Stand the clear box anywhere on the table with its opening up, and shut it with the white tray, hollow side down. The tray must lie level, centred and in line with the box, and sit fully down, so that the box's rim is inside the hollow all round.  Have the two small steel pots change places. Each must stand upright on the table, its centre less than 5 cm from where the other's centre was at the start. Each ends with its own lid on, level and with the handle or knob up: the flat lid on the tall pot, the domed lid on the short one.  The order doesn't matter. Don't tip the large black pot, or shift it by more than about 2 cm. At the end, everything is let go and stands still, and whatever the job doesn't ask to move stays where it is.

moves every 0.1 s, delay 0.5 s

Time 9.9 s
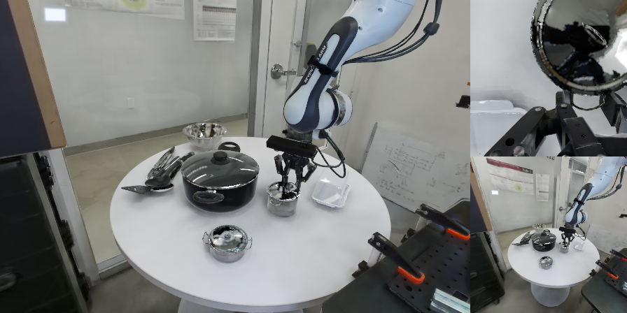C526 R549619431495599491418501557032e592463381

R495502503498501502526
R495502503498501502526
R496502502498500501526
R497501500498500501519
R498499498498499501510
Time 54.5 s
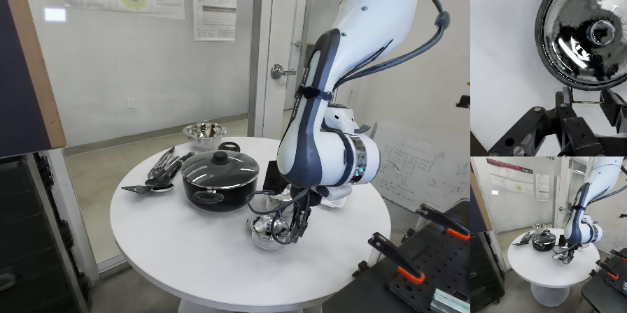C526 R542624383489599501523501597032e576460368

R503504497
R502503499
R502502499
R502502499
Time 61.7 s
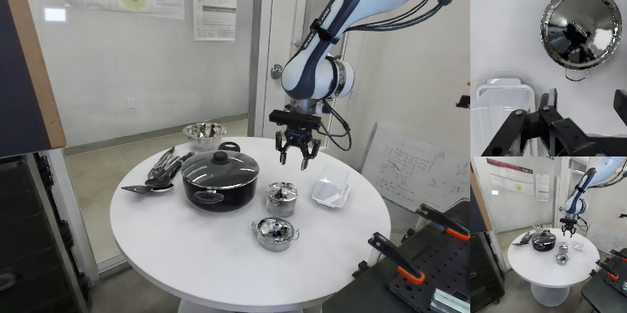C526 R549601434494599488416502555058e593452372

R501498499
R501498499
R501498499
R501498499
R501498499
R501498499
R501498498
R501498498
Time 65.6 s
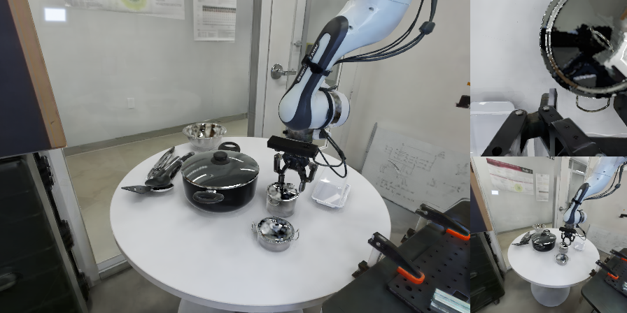C526 R549619431494599489417501555058e588463379

R496507502499499501460
R497504501499500501463
R498499500499500500469
R499499499499500500469
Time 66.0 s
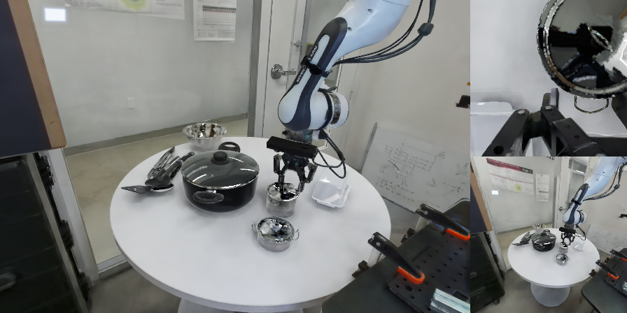C526 R548620431494599489417501555050e588463379

R499499498499500500469
R500499498
R500499498
R500499498
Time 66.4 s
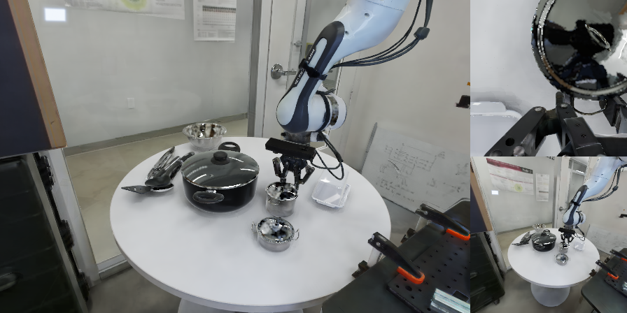C526 R548621432494599489416501555032e587465380

R500499498
R500499498
R500499498
R500499498
R500499498
R500499498
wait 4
R498486497
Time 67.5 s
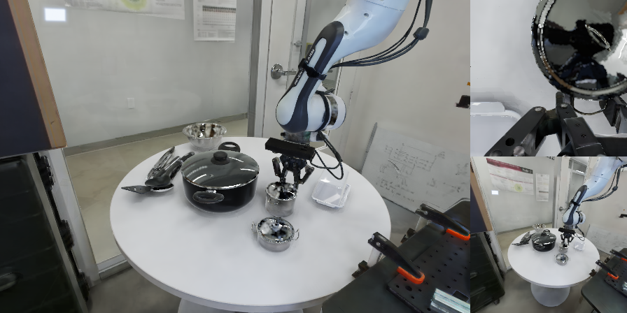C526 R547621432494599489416501555032e587465380

R496472493
R490453485500503500490
R485435478501505500490
R482429467501507499490
R480430458501508499490
R480444453501509499490
R481458452501510499490
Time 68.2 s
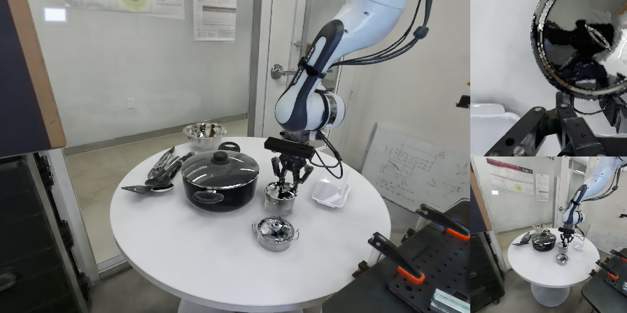C526 R546620432494599488416501554032e587463379

R486471457501510498490
R486482458501510498490
R484488458501510498490
R481491458502510499490
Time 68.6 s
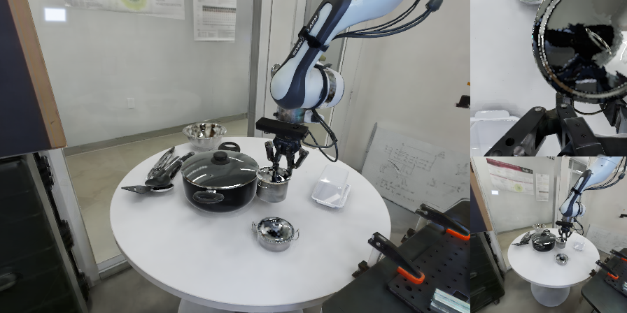C526 R538603426492599488418500558032e588453370

R478494458502511500490
R477496459503511500490
R478497462503511500490
R480504465504510500490
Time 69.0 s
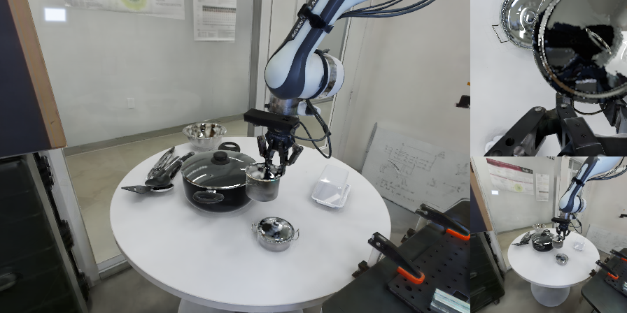C526 R531596413492599488423502563032e587447361

R480511467504510501490
R483515472503509501490
R485525476503509501490
R486533480503508501490
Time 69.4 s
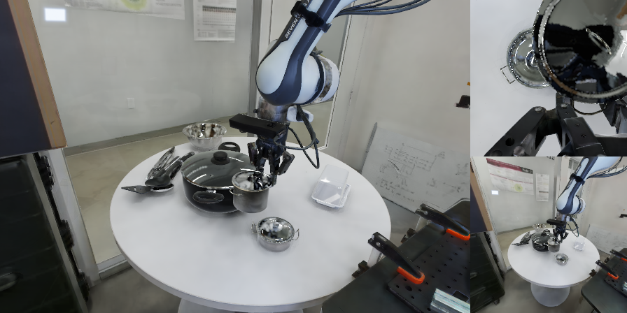C526 R523596401493599487428504569032e584446357

R487538483503508501490
R490530489503506501490
R489527492503506501490
R487523496503505501490
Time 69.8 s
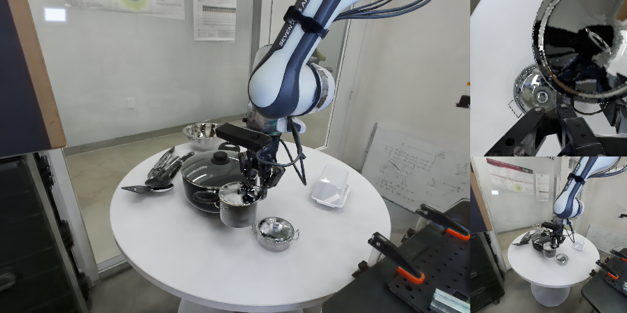C526 R516599390492599488433503574032e580447354

R487520497503505501490
R487519497503505501490
R489517498503504502490
R491511500503504502490e492510503
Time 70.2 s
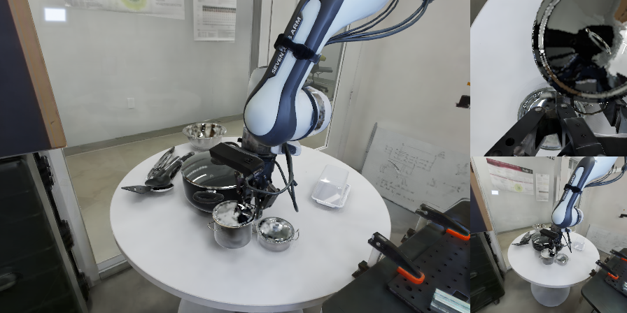C526 R514609383492599489436504577032e574452355

R493509502502503502490
R494508503502503501490
R494508504503503501490
R495509505503503501490
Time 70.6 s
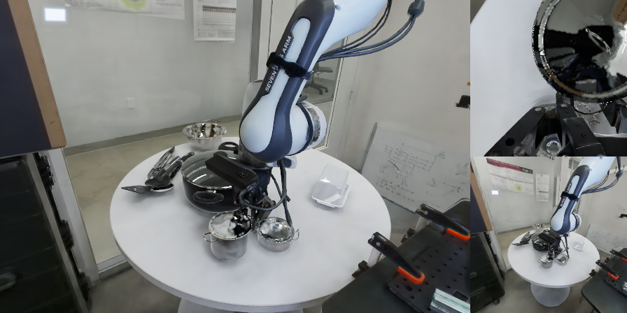C526 R512615381492599489438504578032e570456356

R495510505503502502490
R496509504503502502490
R496506504503502502490
R496503504503502501490
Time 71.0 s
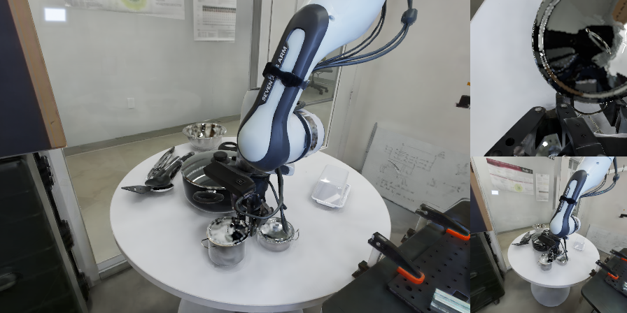C526 R511618380492599489439504579032e568459357

R496500504502501501490
R495499505502501501490
R497499504502501501526
R498500502502501501526
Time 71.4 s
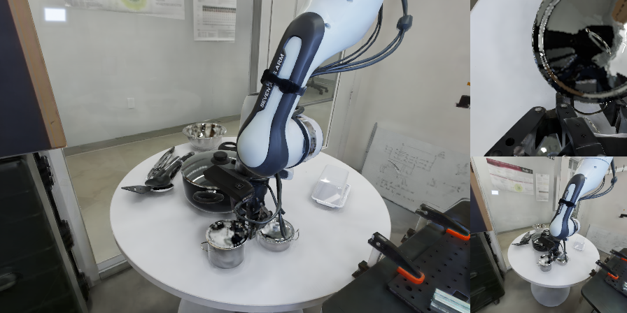C526 R511621380492599489439504579032e567461358

R500501501501501500526
R502502499500500500519
R503502499500500500511
R502501499
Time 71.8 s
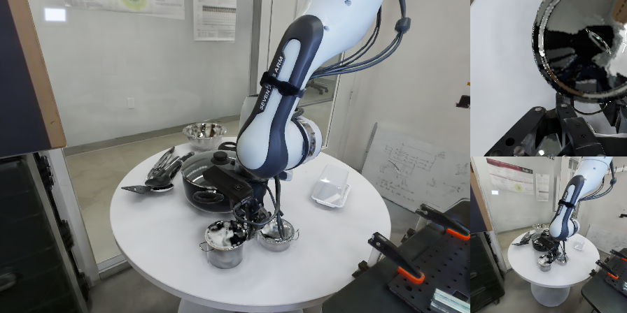C526 R510621381491599490440502580032e566461358

R502500499
R502500499
R502499499
R502499499
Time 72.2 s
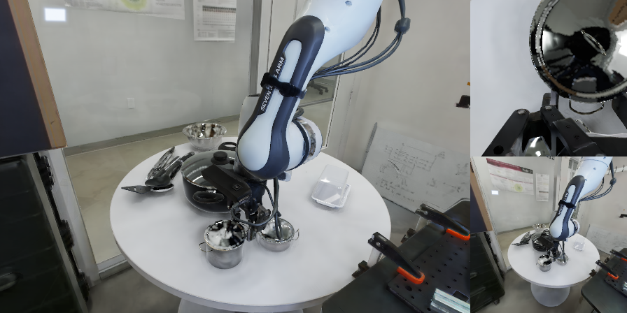C526 R509621381490599492440501580057e566461358

hold
hold
hold
hold
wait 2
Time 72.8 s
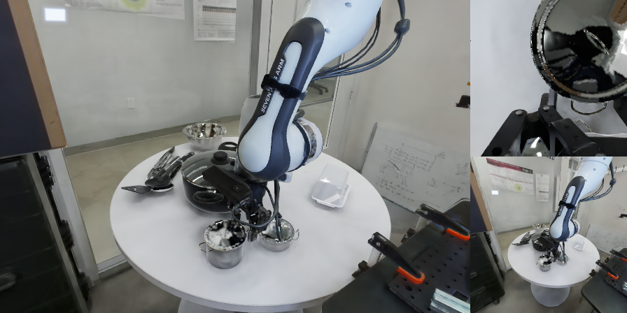C526 R509621381490599492440501580058e566461358

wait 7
R505478504
R509458508499499501500
R520457516495497503524
R531464522492496504524
R539476527490495505521
R543488529488496505513
R540494527487495506505
R536496525487495507500
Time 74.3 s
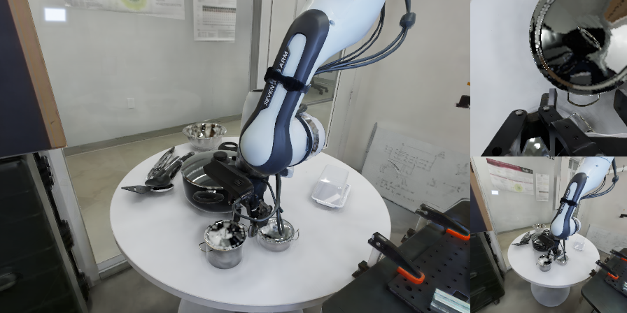C526 R510617383489599492441500580059e569459359

R523497516490496506500
R520497517490496506500
R519497518489496507500
R521497523487496508500
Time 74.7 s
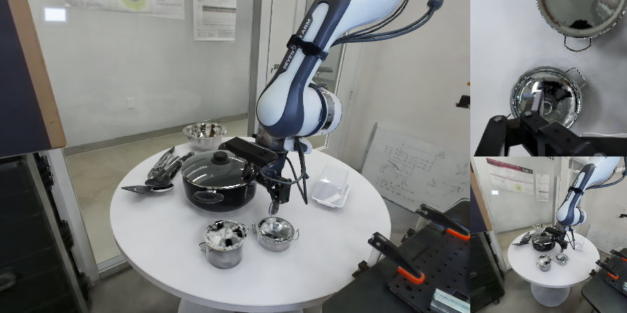C526 R521609392485598484437503578082e583452365

R515498521489497507500
R517499524489497508500
R516501525488497509500
R518501527487497510500
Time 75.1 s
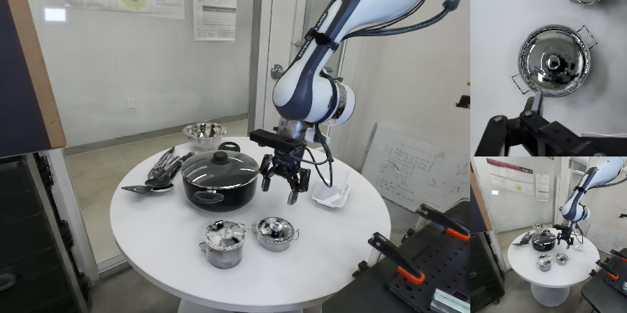C526 R533608399481595475434506575082e594452372

R512503524489498509500
R514503526489498509500
R516504527488497509500
R520503531487496510500
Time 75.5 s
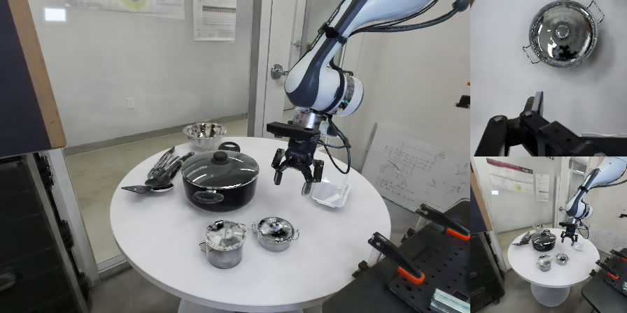C526 R542606406478591466430509571082e602452376

R516505528489497508500
R520506530489497508500
R522507530489496508500
R526506533488495508500
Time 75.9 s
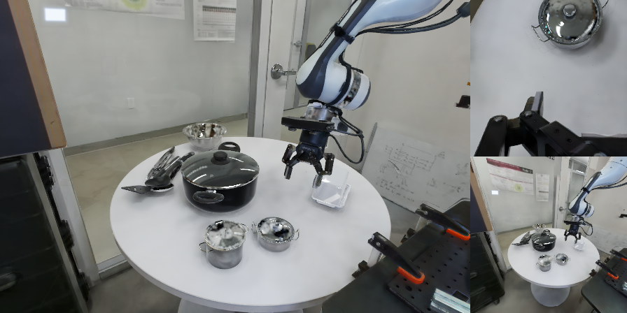C526 R550604413473586458428511568082e609455380

R520507529490496507500
R522507531490496507500
R524507532489495508500
R527507535488494508500
